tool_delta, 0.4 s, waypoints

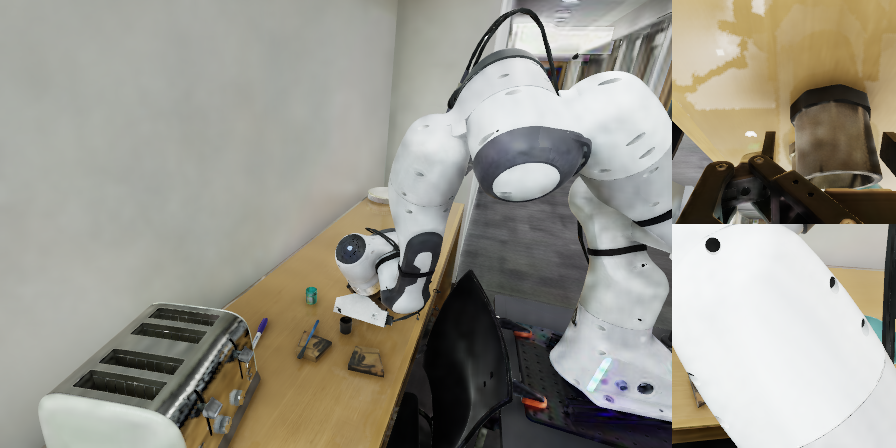R 137 577 867, 29 76 58, -89 0 46, 80. Camera 607, 1 37 93, 100 -2 0

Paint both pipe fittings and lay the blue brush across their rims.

R484492463500500500499
